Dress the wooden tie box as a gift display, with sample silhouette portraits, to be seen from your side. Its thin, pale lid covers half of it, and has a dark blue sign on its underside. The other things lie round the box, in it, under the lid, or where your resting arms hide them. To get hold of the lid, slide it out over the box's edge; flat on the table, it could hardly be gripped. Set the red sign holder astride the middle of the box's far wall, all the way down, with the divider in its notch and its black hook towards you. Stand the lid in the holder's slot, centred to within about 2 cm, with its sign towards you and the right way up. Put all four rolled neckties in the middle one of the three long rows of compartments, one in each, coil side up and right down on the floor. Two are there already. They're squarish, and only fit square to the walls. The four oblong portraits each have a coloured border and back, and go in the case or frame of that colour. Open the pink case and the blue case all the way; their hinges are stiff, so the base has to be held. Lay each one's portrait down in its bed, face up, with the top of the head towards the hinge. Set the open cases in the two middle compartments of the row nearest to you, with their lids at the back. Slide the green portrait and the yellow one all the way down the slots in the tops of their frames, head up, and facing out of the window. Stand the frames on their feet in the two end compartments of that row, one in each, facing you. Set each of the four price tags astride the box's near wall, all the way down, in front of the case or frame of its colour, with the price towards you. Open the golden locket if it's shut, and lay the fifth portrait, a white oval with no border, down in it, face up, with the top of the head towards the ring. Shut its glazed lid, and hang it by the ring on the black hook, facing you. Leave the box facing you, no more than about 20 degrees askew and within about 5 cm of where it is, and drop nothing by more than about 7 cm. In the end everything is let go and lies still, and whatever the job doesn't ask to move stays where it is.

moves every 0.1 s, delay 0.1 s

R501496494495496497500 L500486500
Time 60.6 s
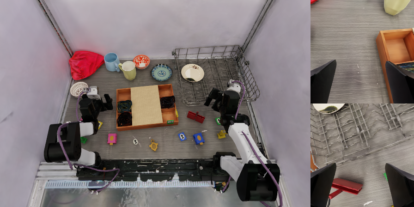C560 R577709373511554584594521474085 L422723387507531595600491496084

R502492488491492494500 L500473500
R502488480487487491500 L510464503497503502500
R503480477486483489500 L519455510496506505500
R501479471485480489500 L532471512491510508500
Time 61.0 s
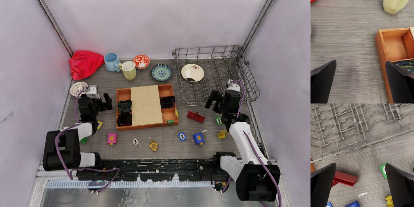C560 R577711370509561579596516476085 L422721385507533594600491496084

R499481465484478489500 L540495506484512512500
R498487472488482492500 L528510499485509510500
R497486468487481493500 L527516497484509512500
R496484464487480493500 L527514497485509514500
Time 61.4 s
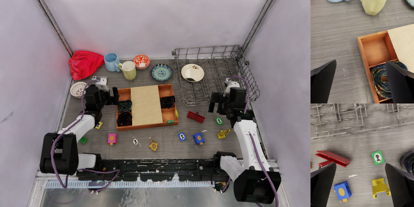C560 R578706361502572570600505493085 L435714389517543589599497483084

R495478460487478494500 L535508498485512516500
R493476458488477495500 L542504497486515517500
R494483467491482497500 L538505493487515518500
R495489478494488498500 L534507489487515519500
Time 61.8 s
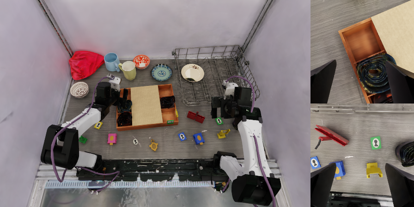C560 R578701352494580560600500510085 L447718387521558579595506469084

R496494488497493499500 L532506485487515520500
R497493494499496500500 L531504484488516520500
R498490499501497500500 L530501483490516520500
R498490500502498500500 L528500481490517520500
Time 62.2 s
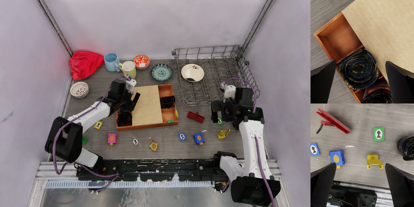C560 R577702347491583555599500516085 L459721383523571566586517452084

R499490502503498500500 L526499478491517521500
R499494501 L524498478491517521500
R500497500 L523497476492517522500
R500498500 L521496476493517522500
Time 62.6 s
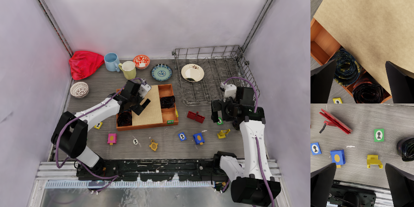C560 R576700347490582556598500518085 L469722376521581555572525435084

L518495474493518522500
L516493474494518522500
L514493474495518522500
L514492474495518522500
